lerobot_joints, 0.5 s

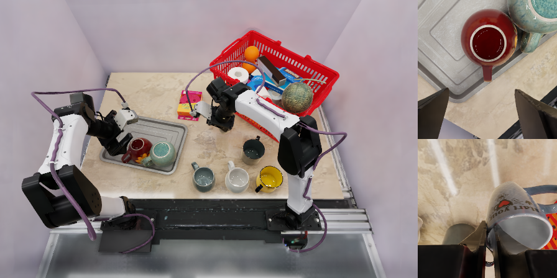R joints 37 116 102 -60 -5 -42, 345 -54 118, 13 22 -97, 98 -19 9, 8. L joints 18 80 66 -64 24 68, 263 349 148, 29 -33 -90, -80 -61 -3, 83. Camera -108 11 855, 48 0 -88, 0 -100 0
{"right_j1.pos": 37.0, "right_j2.pos": 116.4, "right_j3.pos": 101.7, "right_j4.pos": -60.3, "right_j5.pos": -5.3, "right_j6.pos": -42.4, "right_grip.pos": 9, "left_j1.pos": 17.9, "left_j2.pos": 80.2, "left_j3.pos": 65.9, "left_j4.pos": -63.6, "left_j5.pos": 23.6, "left_j6.pos": 68.2, "left_grip.pos": 96}

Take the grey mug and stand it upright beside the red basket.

{"right_j1.pos": 37.3, "right_j2.pos": 117.4, "right_j3.pos": 99.7, "right_j4.pos": -61.9, "right_j5.pos": -5.5, "right_j6.pos": -42.6, "right_grip.pos": 0, "left_j1.pos": 18.2, "left_j2.pos": 81.6, "left_j3.pos": 63.6, "left_j4.pos": -63.5, "left_j5.pos": 22.9, "left_j6.pos": 69.5, "left_grip.pos": 96}
